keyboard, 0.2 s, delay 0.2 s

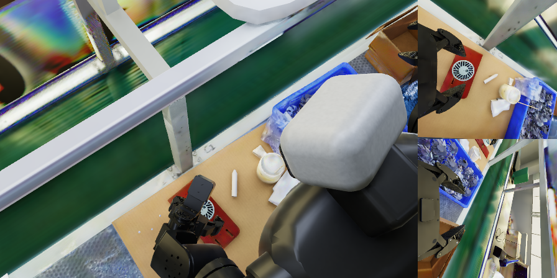R 515 897 664, -74 57 36, 43 -1 90, 92. L -17 1063 244, 23 87 44, 87 1 -49, 82. Camera 1127, 0 92 39, 100 0 0

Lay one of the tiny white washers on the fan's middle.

L> a1 r14 k1 e3 j1
